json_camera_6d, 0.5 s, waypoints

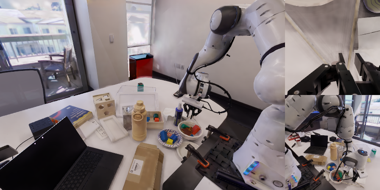R 353 163 1041, -10 89 45, -78 -35 51, 24. Camera 667, 1 -88 -48
{"arm": {"position": [0.353, 0.163, 1.041], "rotation": [-0.613, 0.303, -0.730, -0.784, -0.347, 0.515], "gripper": 0.024}}

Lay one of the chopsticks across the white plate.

{"arm": {"position": [0.353, 0.163, 1.041], "rotation": [-0.613, 0.302, -0.730, -0.784, -0.346, 0.515], "gripper": 0.000}}
